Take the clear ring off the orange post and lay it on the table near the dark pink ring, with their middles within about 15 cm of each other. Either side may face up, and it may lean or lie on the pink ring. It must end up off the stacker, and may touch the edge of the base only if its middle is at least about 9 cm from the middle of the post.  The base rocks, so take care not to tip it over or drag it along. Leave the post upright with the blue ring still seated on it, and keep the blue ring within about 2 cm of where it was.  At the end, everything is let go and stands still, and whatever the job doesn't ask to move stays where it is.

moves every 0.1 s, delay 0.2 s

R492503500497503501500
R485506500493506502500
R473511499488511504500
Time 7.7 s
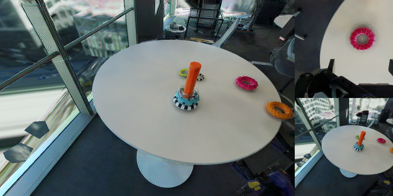C545 R630559377510597522408517466088e649453255

R462513501483515506500
R456515504481517506500
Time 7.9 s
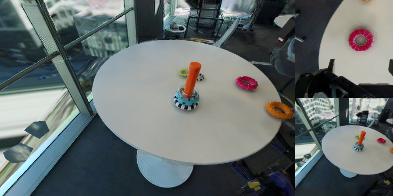C545 R628561375509598517406514469088e649453257

R454516506480518506500
R454517507479518506500
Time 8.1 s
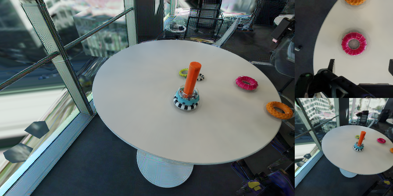C545 R622563374506599508403508475088e647453261

R454518507479519506500
R454517507479519506500
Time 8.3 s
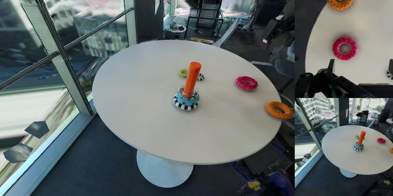C545 R615566374503600498402502483088e644455268

R454516507479519506500
R453516506479518506500
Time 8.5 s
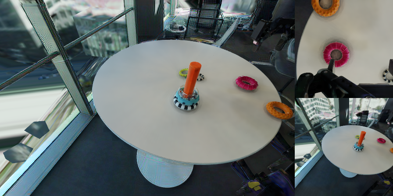C545 R609569374498599488400497492088e641457275

R453515505479518506500
R453515504479518506500
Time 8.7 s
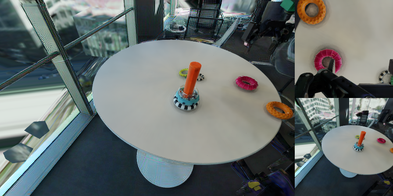C545 R603572374493597479400493501088e638459281

R453515504479518506500
R454515503479518506500
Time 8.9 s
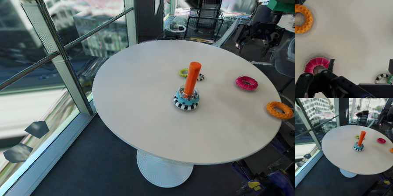C545 R596574374488595470401490511088e636462288

R454515503478518506500
R455515502478518506500
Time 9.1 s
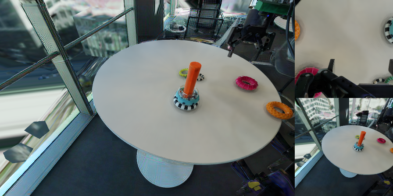C545 R590577373482591462403489520088e634466293

R456515502478519507500
R457514501478519507500
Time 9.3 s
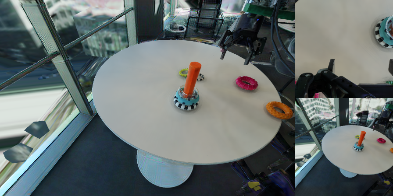C545 R583580372475586455405488530088e632470299

R457514500478518507500
R458513499478518507500
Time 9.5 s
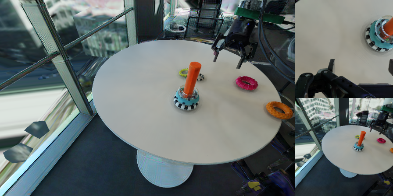C545 R577583372468580450409488539088e631474303

R459512498479517507500
R470507499484513505500
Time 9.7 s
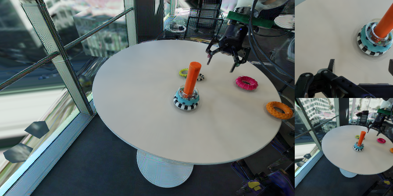C545 R571586371460574445413489548088e630478307

R474505498485512504500
R477502497486511504500
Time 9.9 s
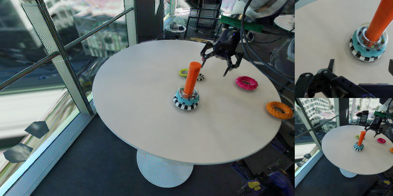C545 R566589370454568442417491555088e629481310

R478500496487510504500
R481500496488509504500
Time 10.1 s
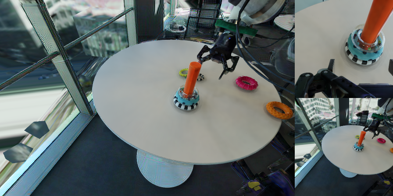C545 R562591369450564441420493560088e629484312

R485500497489508503500
R488499497490507503500
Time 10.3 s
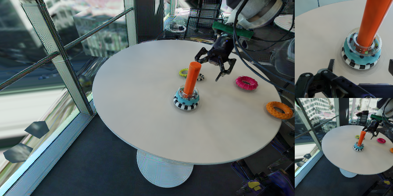C545 R560592368446560441423494564088e629485313

R490498497491506503500
R490497497492505502500
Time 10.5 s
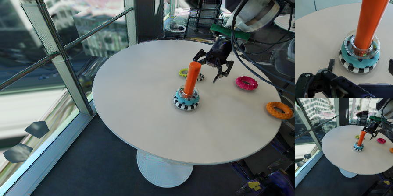C545 R558593367444557440425496566088e629486314

R491497496492505502500
R491497495492505502500
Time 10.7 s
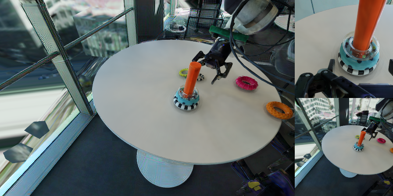C545 R557594367442555440427497568088e629487315

R493496496493504502500
R496495497495503502500
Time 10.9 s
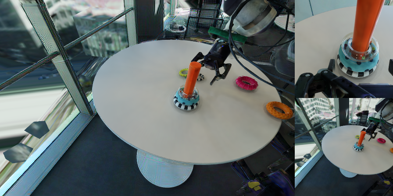C545 R555595366441554440428498569088e629488315

R498494498496503501500
R499493499496503501500
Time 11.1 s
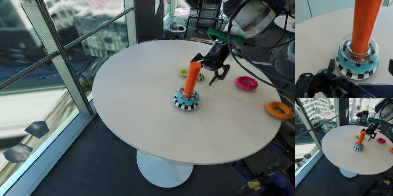C545 R555595366440553440428498570088e629488316

R499493499496502501500
R499493499496502501500
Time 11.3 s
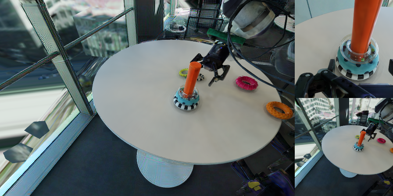C545 R555595366440552440429498570088e629488316

R500494498497502501500
R500496499
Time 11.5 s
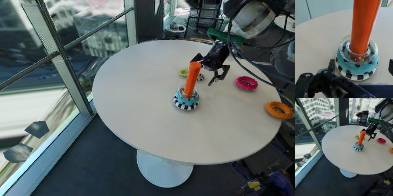C545 R554594366439551440429499571088e629488316

R500498499
R500498499
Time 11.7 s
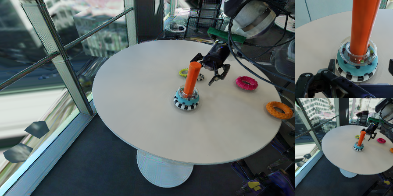C545 R554594366438550440430499571088e630488316

hold
hold
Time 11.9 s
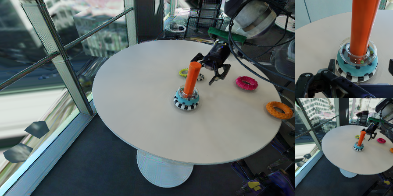C545 R554594366438549439430500572088e630488316

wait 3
R489503492
R479507484
R480508485
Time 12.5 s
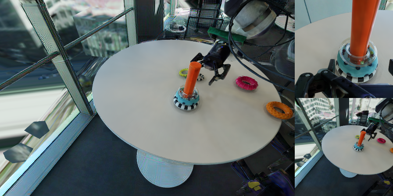C545 R554593366438549439430500572088e630488316

R479513484
R481516486502500498500
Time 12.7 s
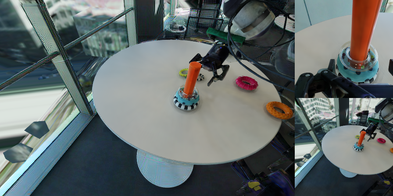C545 R551594362437547438430500571088e629488316

R486515490503501498500
R487515492503501498500
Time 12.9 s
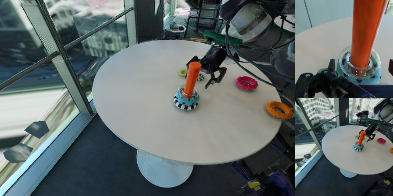C545 R548595360438547438429500571088e628488315

R488515493503501498500
R490513495503501498500
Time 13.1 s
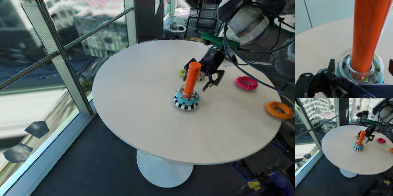C545 R546596358438547437429501571088e627488315

R490513496503501498500
R491513496503501499500
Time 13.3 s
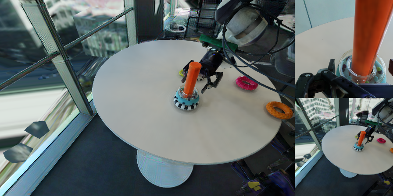C545 R545597357438547437429501571088e626488315

R491513497503501499500
R493512498503501499500
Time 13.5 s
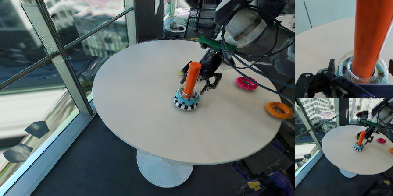C545 R544598356438547437430501571088e626488315

R493512498504500499500
R492513498504500499500
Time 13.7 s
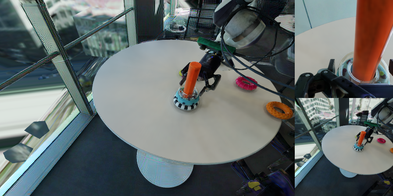C545 R543598355438547438430502571088e626488315

R492512499504500499500
R494511500504500499500
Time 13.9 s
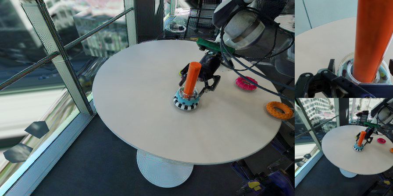C545 R542599354438547438430502571088e625488315

R496510501504500499500
R497509502503500499500
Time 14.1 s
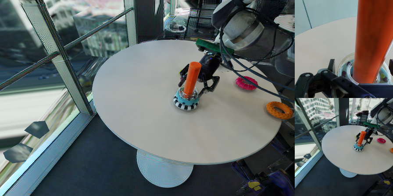C545 R542599353438548438430502571088e625488314

R497509503503500499500
R497509503503500499500
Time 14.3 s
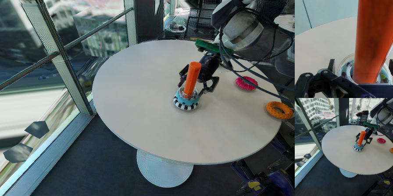C545 R542599353438548438430502571088e625488314

R498508502503500500500
R498507501
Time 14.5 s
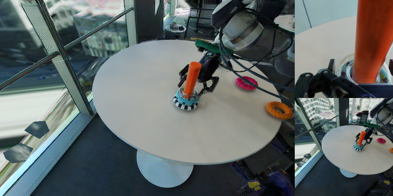C545 R541600354438549438430501571088e625488314

R500505501
R501503502
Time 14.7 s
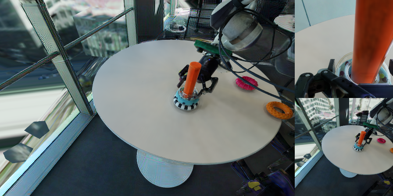C545 R541601354438550439430501571088e624488314

R501501502
R501500502
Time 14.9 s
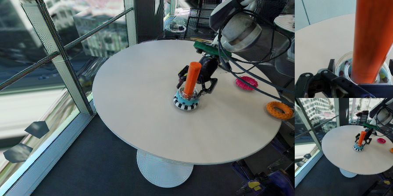C545 R541602353438550439430500571088e624489314

hold
hold
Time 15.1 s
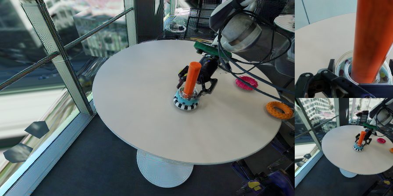C545 R541602354438550439430500571088e624489314

hold
hold
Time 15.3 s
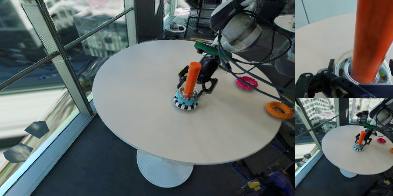C545 R541602354438550439430500571088e624489314

R500498500500500500460
R500498500500500500460
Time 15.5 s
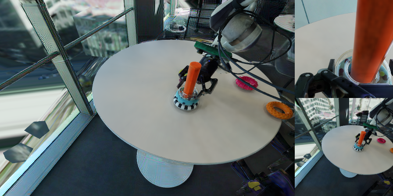C545 R541602354438550439430500571088e624489314

R500497500500500500460
R500497500500500500460
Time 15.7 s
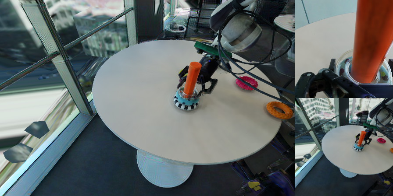C545 R541602354438550439430500571083e624489314

R501492500500500500460
R501487501500500500460
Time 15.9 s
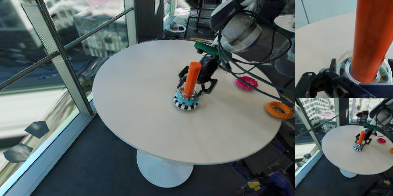C545 R541602354438550439430500571083e624489314

R501474501
R501462500
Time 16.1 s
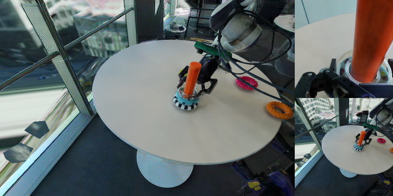C545 R541602354438550439430499571083e624488314

R502449498
R503441497
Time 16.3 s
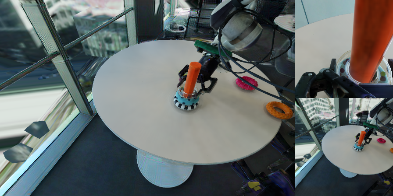C545 R540599355438550440430498571083e624487313

R505437495497501498490
R506437493497501497490
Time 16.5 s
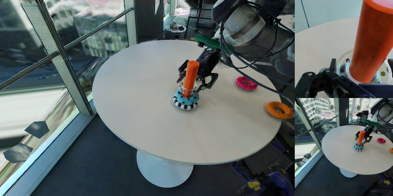C545 R539592356437550440429497571083e625484311

R508439492497501497490
R509442491497501497490
